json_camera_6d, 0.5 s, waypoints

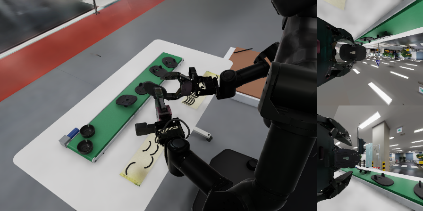R -10 -86 1005, -100 4 -3, 0 70 72, 96. L -11 -56 975, -23 -70 68, -1 -69 -72, 60. Camera 799, 0 -70 -72
{"right": {"position": [-0.010, -0.086, 1.005], "rotation": [-0.048, -0.718, 0.694, 0.001, 0.695, 0.719], "gripper": 0.096}, "left": {"position": [-0.011, -0.056, 0.975], "rotation": [-0.972, 0.175, -0.155, -0.010, -0.694, -0.720], "gripper": 0.060}}

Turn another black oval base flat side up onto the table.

{"right": {"position": [-0.027, -0.075, 0.993], "rotation": [-0.047, -0.717, 0.696, 0.007, 0.696, 0.718], "gripper": 0.096}, "left": {"position": [-0.011, -0.056, 0.975], "rotation": [-0.972, 0.176, -0.155, -0.011, -0.693, -0.720], "gripper": 0.048}}
